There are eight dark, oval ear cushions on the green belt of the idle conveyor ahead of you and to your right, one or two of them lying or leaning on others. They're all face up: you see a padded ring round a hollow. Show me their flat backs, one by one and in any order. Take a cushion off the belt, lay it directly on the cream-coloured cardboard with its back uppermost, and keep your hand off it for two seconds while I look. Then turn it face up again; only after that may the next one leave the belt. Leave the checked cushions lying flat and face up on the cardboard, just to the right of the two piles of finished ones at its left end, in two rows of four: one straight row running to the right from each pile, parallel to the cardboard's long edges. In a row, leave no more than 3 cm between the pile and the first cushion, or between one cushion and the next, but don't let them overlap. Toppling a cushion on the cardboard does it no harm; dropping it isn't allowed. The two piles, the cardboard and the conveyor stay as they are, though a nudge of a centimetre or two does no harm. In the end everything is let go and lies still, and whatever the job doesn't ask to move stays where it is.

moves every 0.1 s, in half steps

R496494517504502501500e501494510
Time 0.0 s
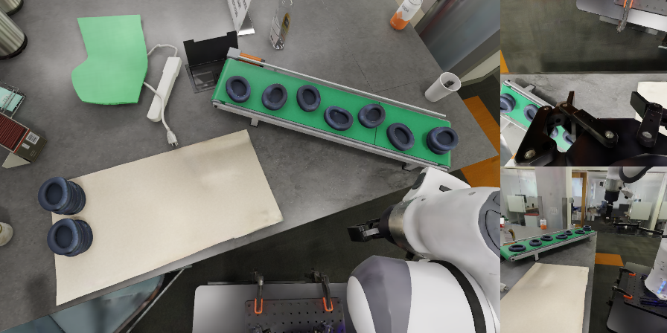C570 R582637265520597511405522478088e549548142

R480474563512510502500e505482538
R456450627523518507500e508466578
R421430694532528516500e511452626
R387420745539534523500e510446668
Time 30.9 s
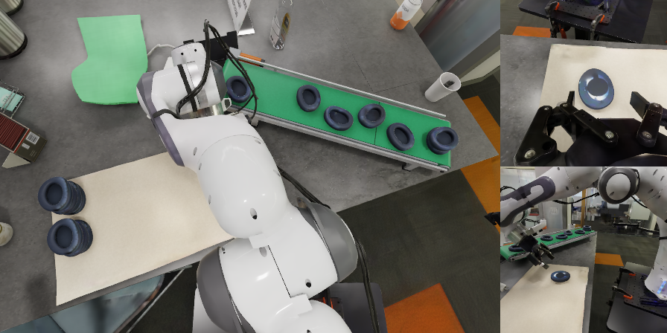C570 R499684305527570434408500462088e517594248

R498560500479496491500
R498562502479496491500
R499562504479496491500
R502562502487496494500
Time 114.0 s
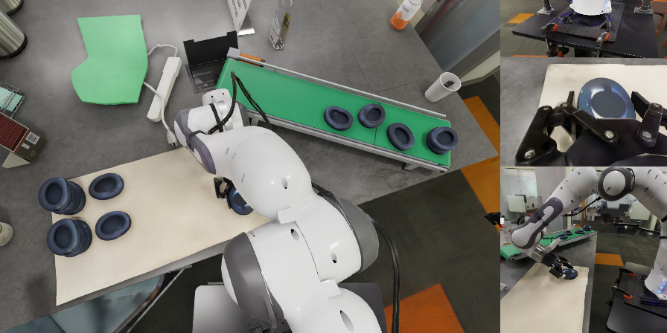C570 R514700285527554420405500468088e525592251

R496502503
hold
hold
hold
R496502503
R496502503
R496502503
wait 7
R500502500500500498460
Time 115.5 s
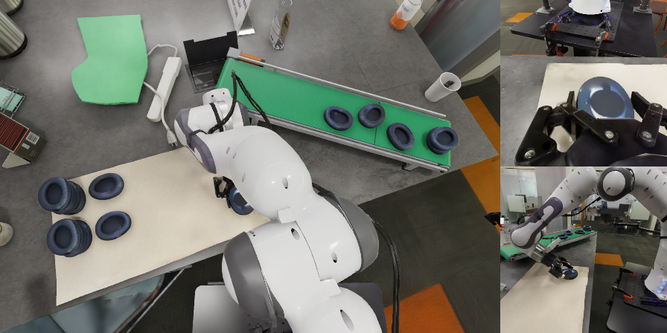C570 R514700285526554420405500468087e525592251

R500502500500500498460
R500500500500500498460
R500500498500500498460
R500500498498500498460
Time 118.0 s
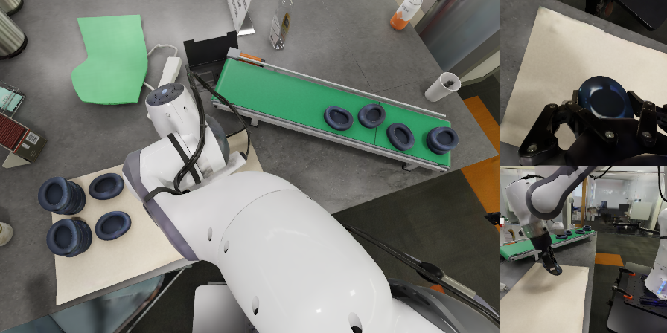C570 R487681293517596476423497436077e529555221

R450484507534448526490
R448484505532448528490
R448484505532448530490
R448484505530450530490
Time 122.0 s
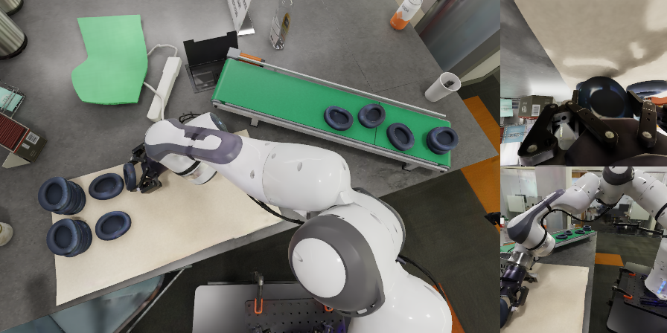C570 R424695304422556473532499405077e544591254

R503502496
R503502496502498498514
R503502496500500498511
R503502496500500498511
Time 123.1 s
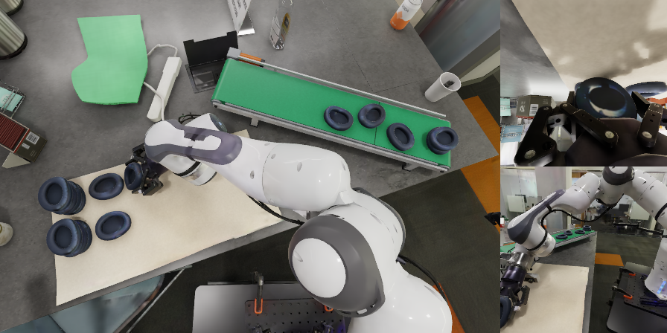C570 R424695304422556472533499406088e545591254

hold
R521482507
R540464513
R557434519504502487500
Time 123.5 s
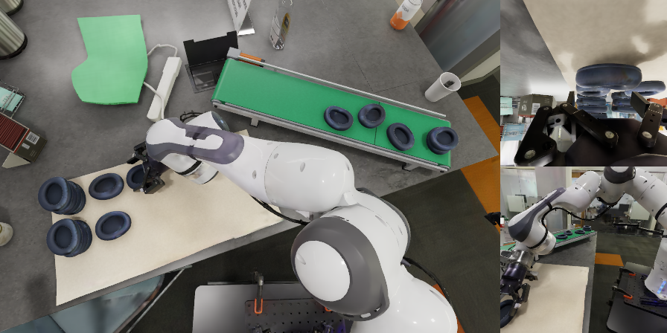C570 R426693305422558474532501405088e545588253

R567410517507500477500
R560398508509498462500
R552396499512498450500
R544404494515498444500
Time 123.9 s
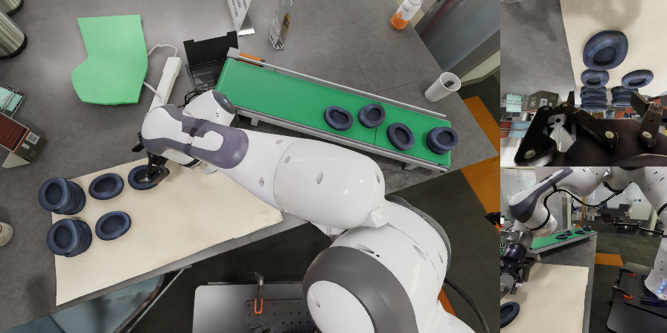C570 R434679310431569478531501405088e544574245

R539412493514498442500
R535428493513498448500
R536444495510500454500
R528472496506500469500
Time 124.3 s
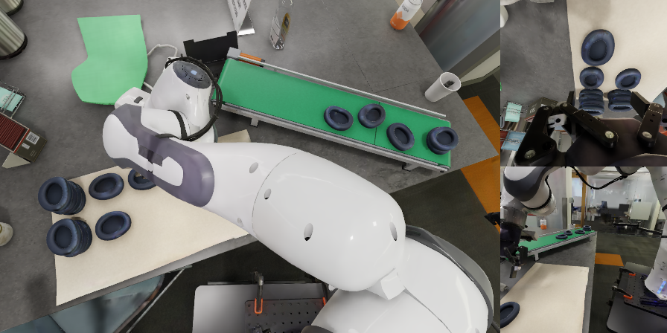C570 R437665309449585484532502405088e538562233

R522496497501500480500
R516512498498500488500
R512520498497498490500
R508520497497498492500
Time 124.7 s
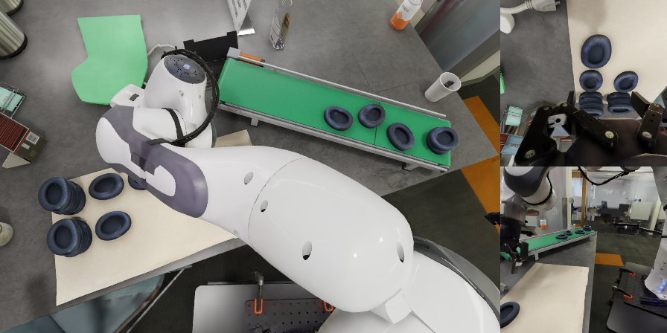C570 R440664309453587486532502405088e537560231

R504516497497498492500
R500514498
R496510501
R494508503
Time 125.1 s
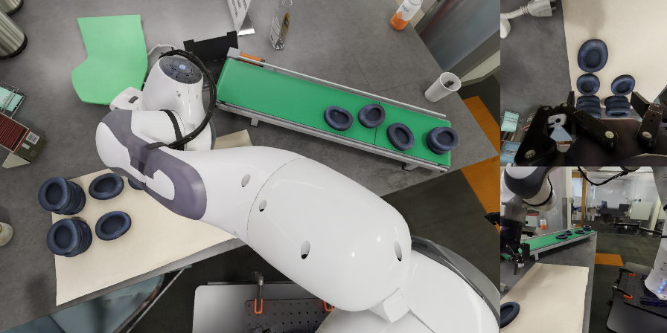C570 R440666308456588485532500405088e537560231

R495504505
R493500507
R495496507
R495496505
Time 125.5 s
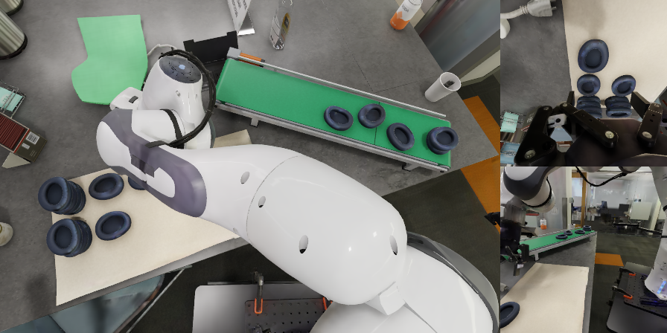C570 R440666309456588484532500405088e536561232

R496496503
hold
hold
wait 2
R536502530498506500500e511502505
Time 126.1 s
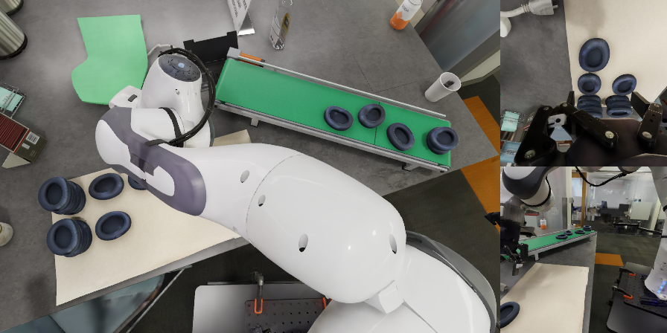C570 R440666310455588484532500405088e537561232

R637508605496524501500e540506515
R788510696493550505500e582514527
R758506670493544507500e576512524
R673500606495528511500e557510519
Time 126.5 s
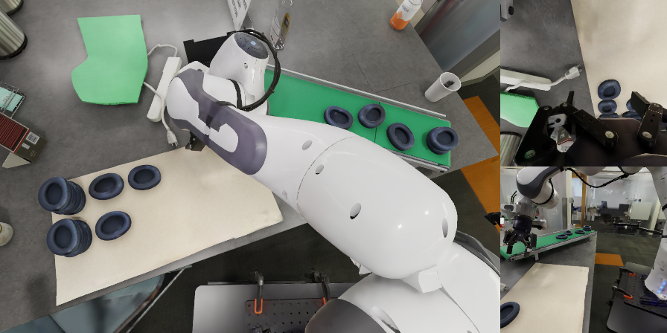C570 R474668332455589492513497401088e545562235

R750498620496538513500e577514518
R889490638500560514500e607518512
R846488616502552514500e594514508
R739488569502532516500e573512504
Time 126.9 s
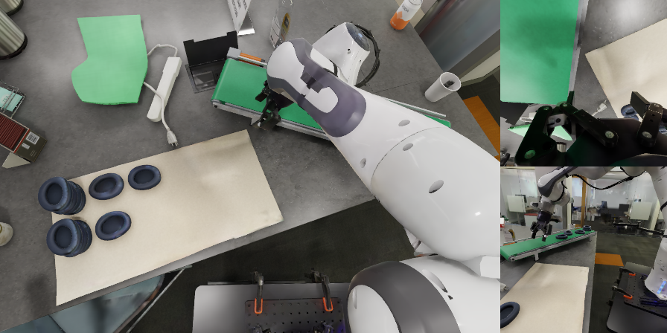C570 R525667349453588503486496401088e558564236

R791482546506540517500e585516499
R865474529510552515500e595518489
R809474518510542513500e581514489
R702480506509524511500e561512492
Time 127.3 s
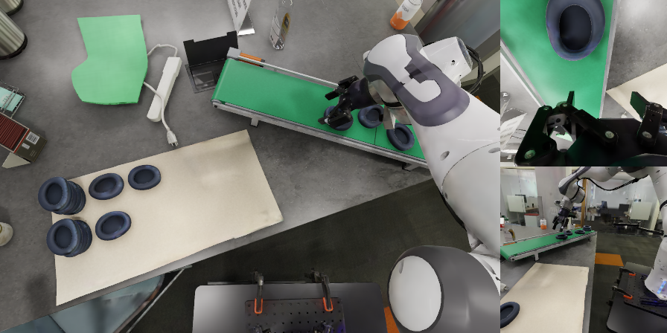C570 R574665352452587515464496407088e570566235

R686480492511524511500e557512488
R649482495511520509500e541510493
R613484497511514507500e531508494
R564488500511508507500
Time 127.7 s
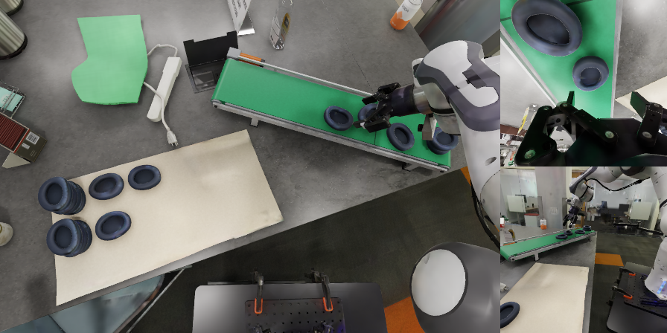C570 R596663349453586521454497411088e576567233

R519494510509502507500
R496496513509500507500
R494496513509498505500
R496496513509498505500
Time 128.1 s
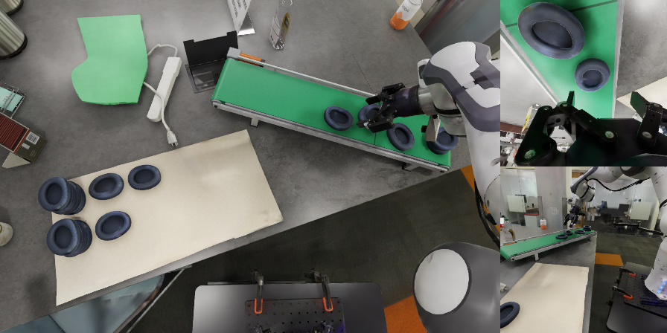C570 R597662350452585523454498411088e577567233

R501498508507500505500
R503500506
R506500503
R506500501
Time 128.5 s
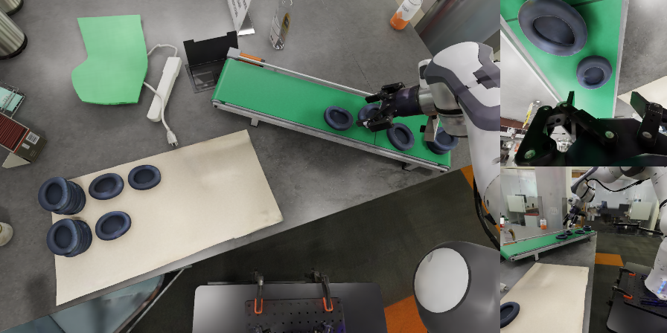C570 R597662351451583525454499411088e578567233

R506500501
R502500500
hold
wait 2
R498520502503498504500
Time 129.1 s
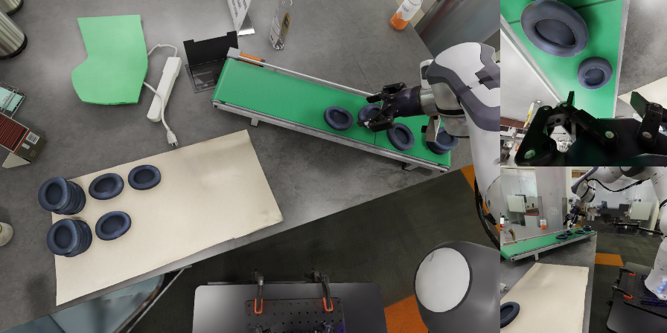C570 R597662351450583525454499411088e578568233

R497542506505498509500
R499564508508498515500
R501578510511498519500
R496578515510498517500
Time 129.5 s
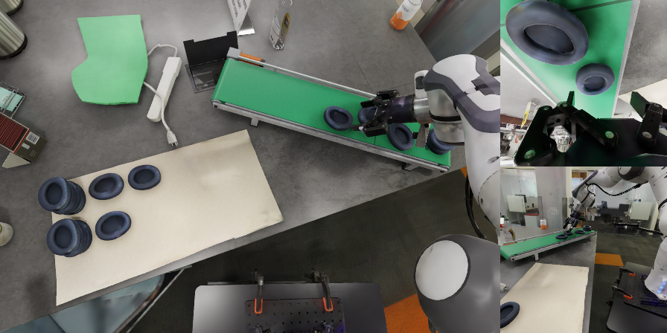C570 R596671351444578527456499410088e581571235

R490570519508498515500
R488544520507500509500
R479528525504500503500
R473516526
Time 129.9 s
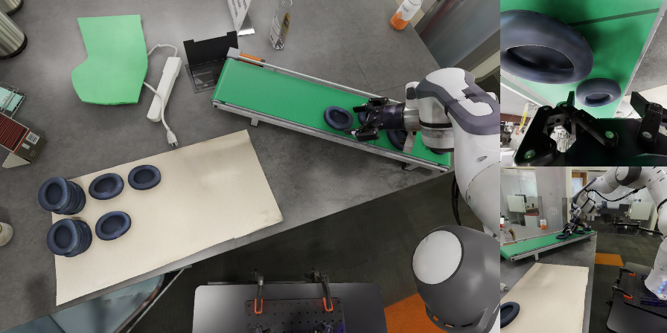C570 R594679353439574529456498410088e584577238

R471510524
R478508519
R480510517
R484512514
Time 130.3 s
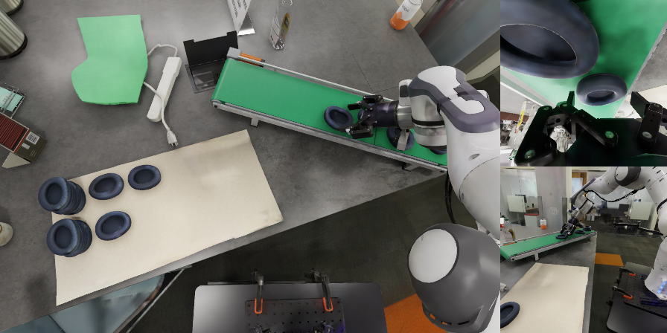C570 R591679355438573529457499410088e584578239

R484512514
R482512515
R482512515
R482510515
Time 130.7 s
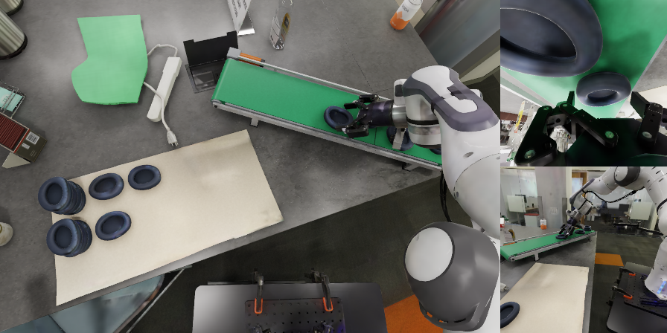C570 R588680356438573529457500410088e583578240

R487508512
R491506509
R497506506
R499504506
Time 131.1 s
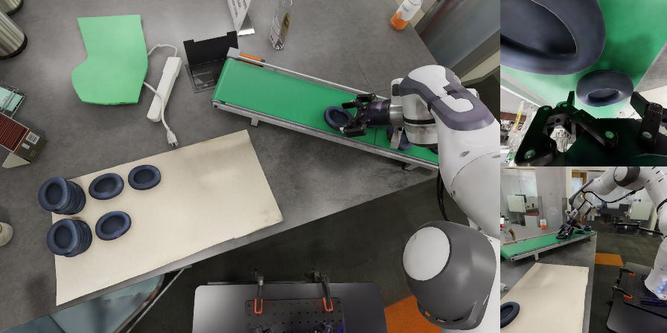C570 R587681357439573529457500410088e582578240

R499504506
R499504506
R499504504
R498504502
hold
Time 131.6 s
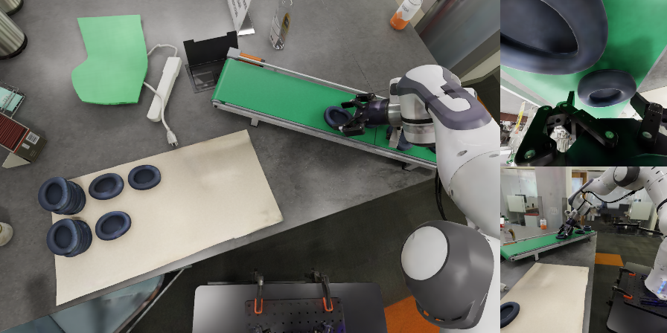C570 R586681358439574529456500410088e582578240

hold
R504502497
R504500497
hold
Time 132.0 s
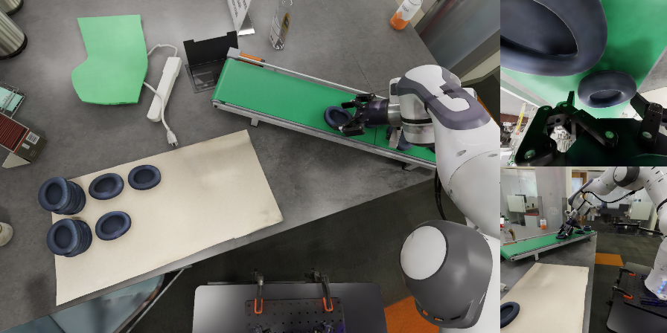C570 R587681358440574529456500410088e582578240

hold
hold
hold
R498500498500500502460
R500500498500500502460
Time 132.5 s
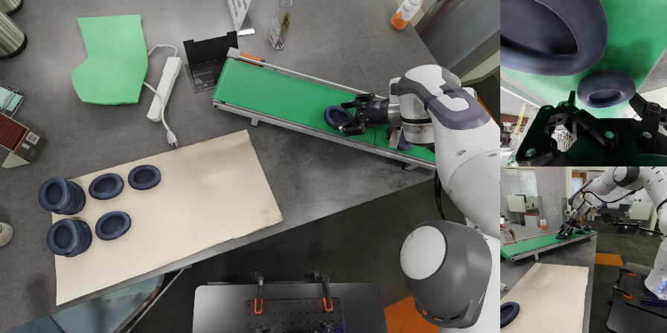C570 R587681358440574529456500410082e582578240

R500500498500500502460
R498500498500500502460
R497502496500500502460
R497502496500500502460
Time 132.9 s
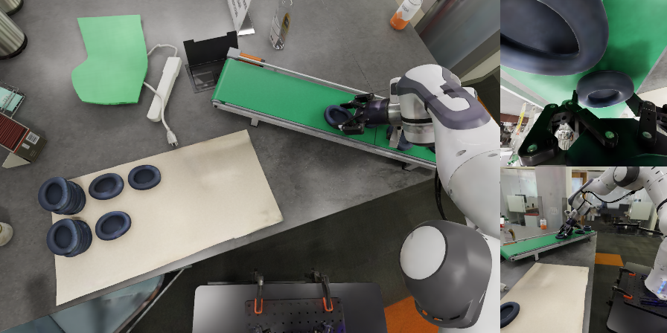C570 R587681358440574530456500410077e582578240

R497502496500500502460
hold
R497502496
R497502496
R497502496
R503476494497498494490
R507452491492498487490
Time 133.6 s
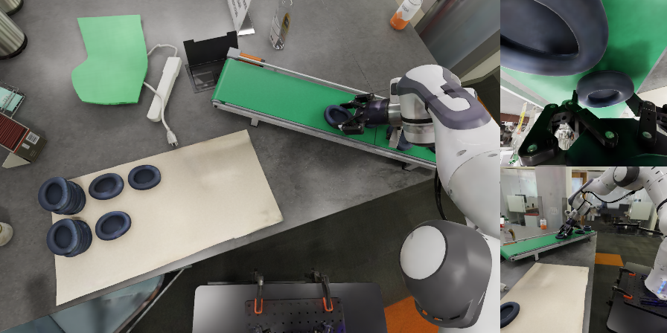C570 R587681358440574530455500411077e581578240

R505422479486500474490
R500394468481502462490
R477398449476508455490
R455416431474514453490
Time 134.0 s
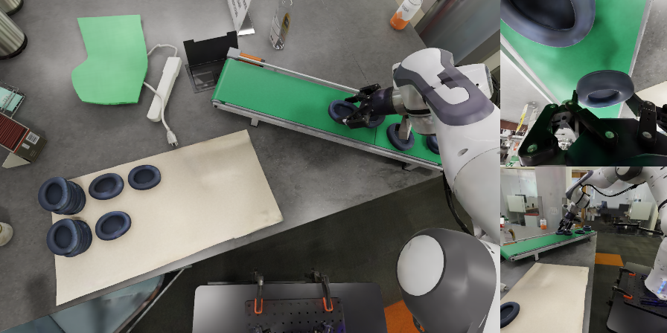C570 R586670356451584524454498411077e575571237

R462448438481514462490
R459468431483516462490
R460482425481518462490
R471486433486516468490
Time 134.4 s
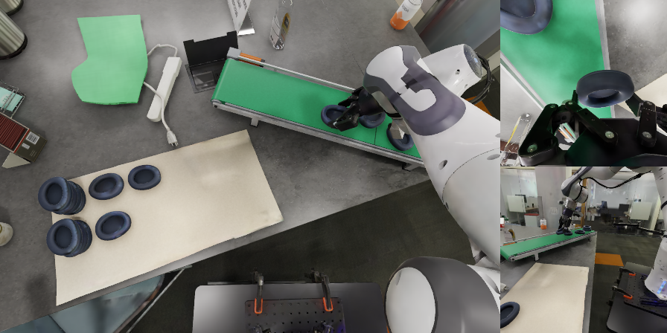C570 R578667348466593517448497415077e565561231

R461480433483518466490
R456476429483518462490
R466476442486516468490
R458476441485516466490
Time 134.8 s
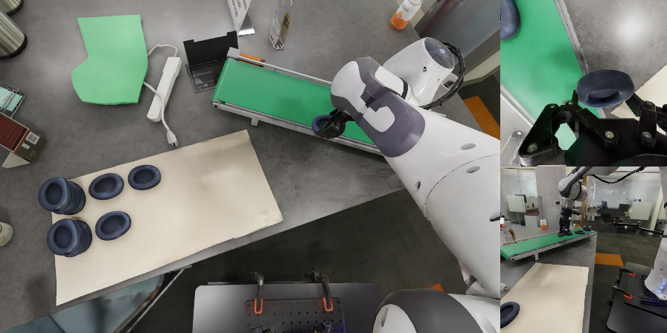C570 R570667340481598509441495419077e558556226

R455478437483518464490
R469482448488516469490
R458484443486516470490
R455484435482518468490
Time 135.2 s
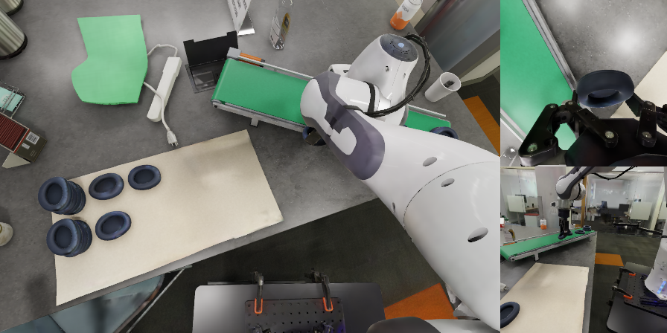C570 R562667333494600501435497425077e552553223

R466484444482514472490
R460484441480516470490
R458488439478518469490
R469486450482514472490
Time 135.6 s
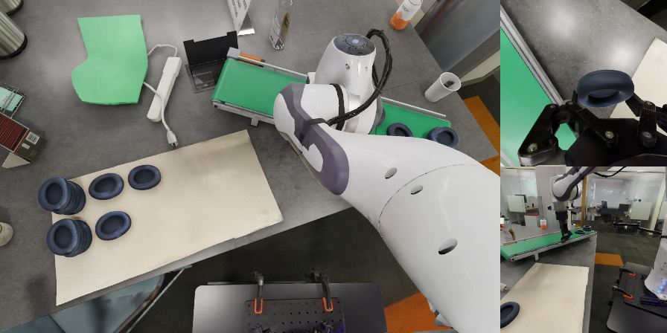C570 R554669324506599488428496430077e548552222

R463490448482514470490
R459494447478516469490
R470494458482514472490
R463498461480514470490
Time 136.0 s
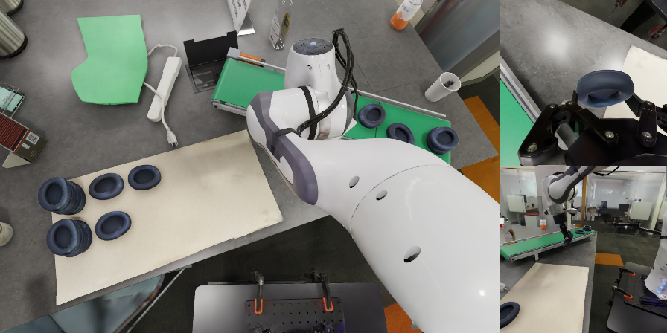C570 R547670314515596476423496436077e544553223

R459500463476516469490
R466498474480514472490
R458502475478514473490
R454504470476516471490
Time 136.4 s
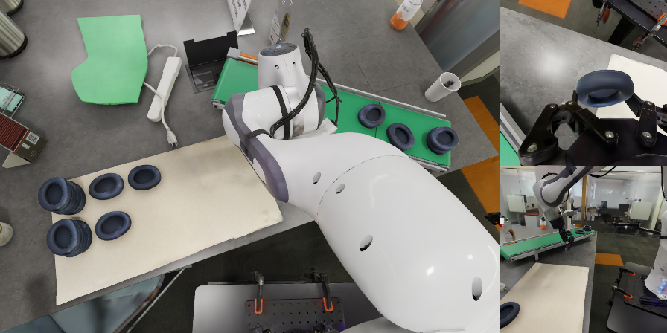C570 R539672306522590462418495443077e540556226

R465500478480512474490
R456502475476512473490
R450504470474514473490
R457500479479514477490
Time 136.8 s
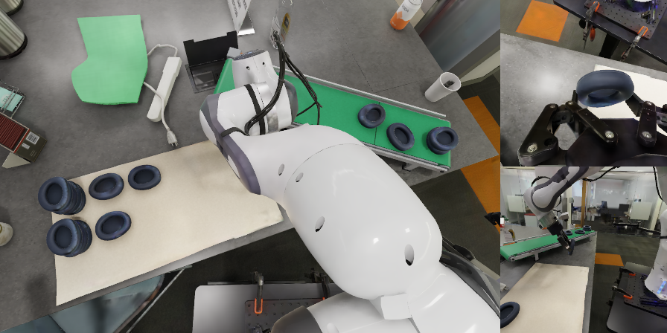C570 R533674298528581448414497448077e535561231

R448506477477516477490
R440506470473518477490
R447504477477516481490
R440508474475516481490
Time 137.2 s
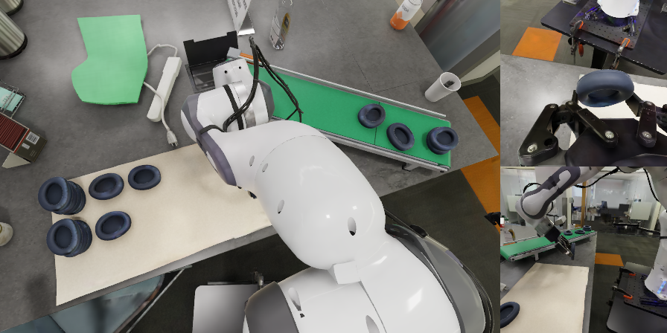C570 R525677291531570435411498455077e531568237

R435508468471518480490
R447504477476516483490
R449520480476514483490
R451534480473514481490
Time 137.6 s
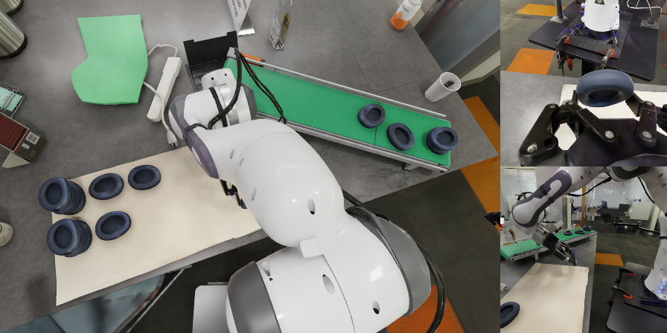C570 R518679284530557424408497462077e526576242

R458552485471512482490
R463570495473510481490
R474574505478506485490
R482570515482504486490
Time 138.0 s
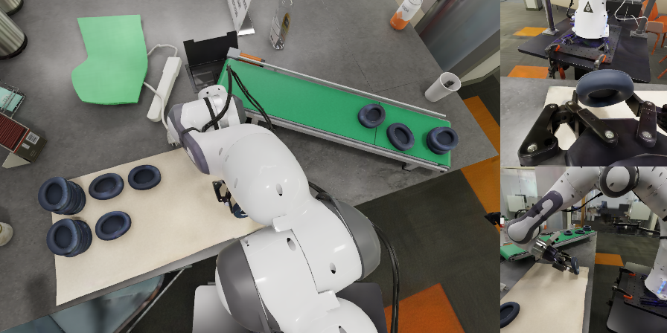C570 R514690280530543415406497465077e523590249

R486544520491502489490
R489520522497502492490
R489502522501502494514
R489502522503502496511
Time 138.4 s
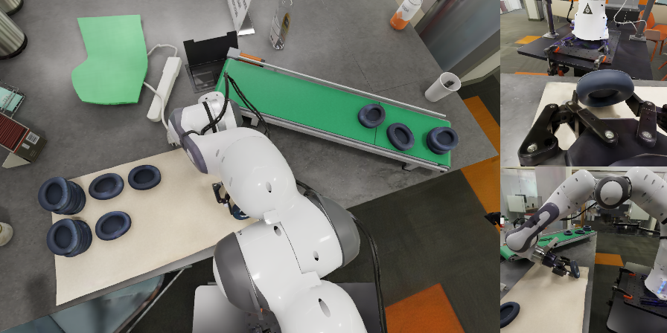C570 R514694280531538413406498465079e522599252

R488502520505502495511
R490500517505504495506
R492498515503504496500
R493496511
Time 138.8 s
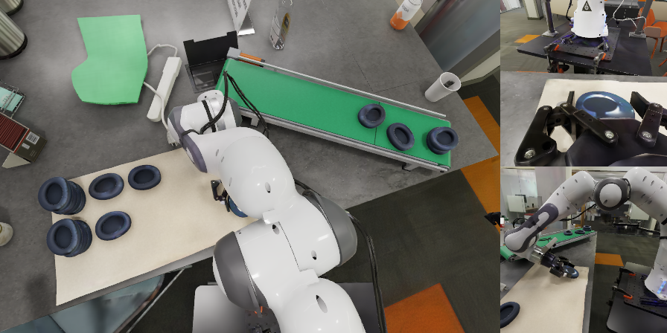C570 R513694281531539413406499466088e522600252

R497494506
R498496502
hold
hold
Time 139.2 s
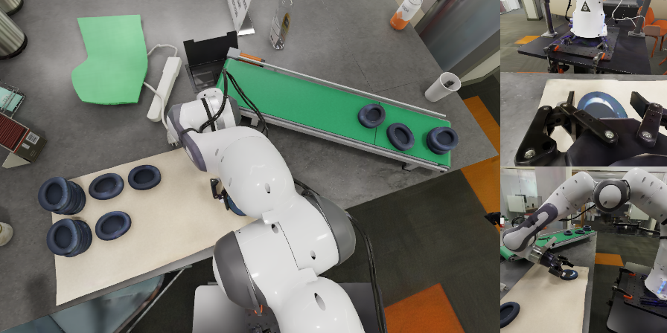C570 R512694282531539413406500467088e522601252

hold
R494490519
R485480542
R476470566513500504500
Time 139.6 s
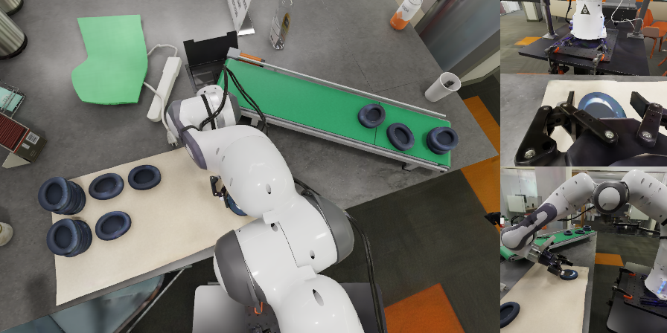C570 R512692285530539413406500467088e522603253

R471470574523498507500
R478476561521498507500
R479474553530498510500
R482474547536500513500
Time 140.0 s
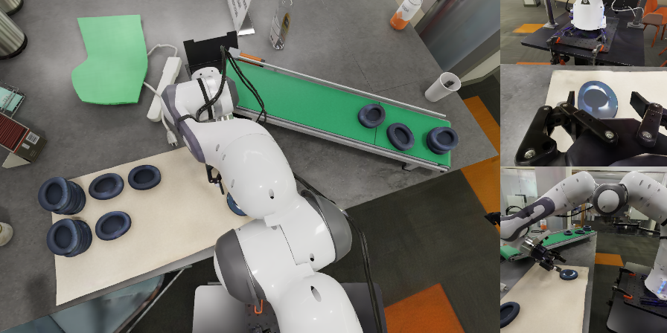C570 R508688294529550418406500467088e522603253

R482472547545500516500
R485462540548500516500
R489460526542500515500
R494464513536498513500
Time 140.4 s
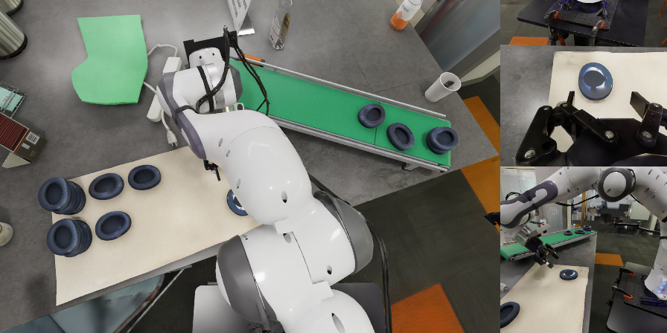C570 R505684304523568431405500468088e523592250

R499478496523498509500
R502490486515498504500
R503500479508496501500
R504506481506496501500
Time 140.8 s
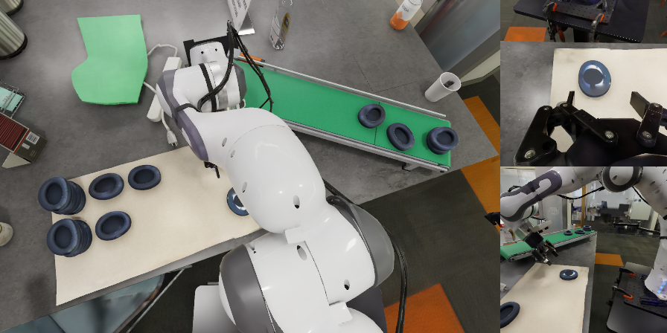C570 R505682304522573435405500468088e525584247

R502504486506496501500
R503502490506496501500
R504498487
R508500485
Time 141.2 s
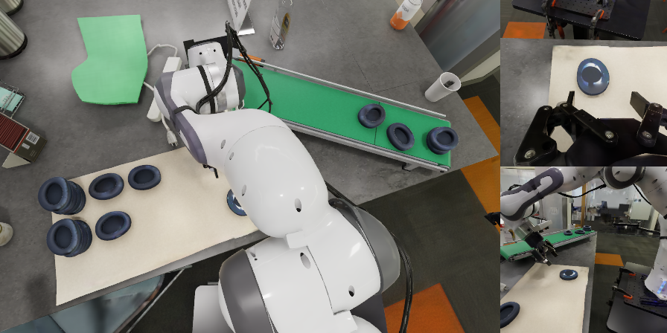C570 R504681304521575438405500468088e524581245

R512506484
R513510488
R509512495
R506508499
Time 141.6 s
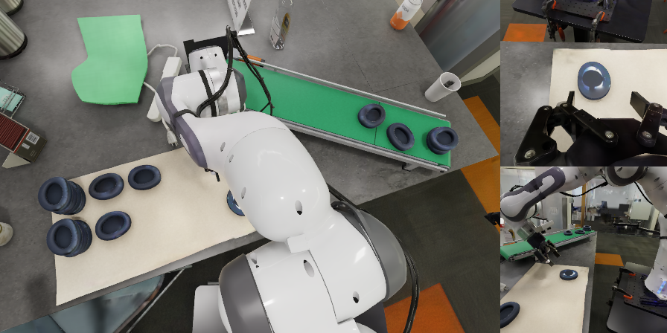C570 R505682302522575437405500468088e524579244

R503502504
R499500506
R499500506
R499500506
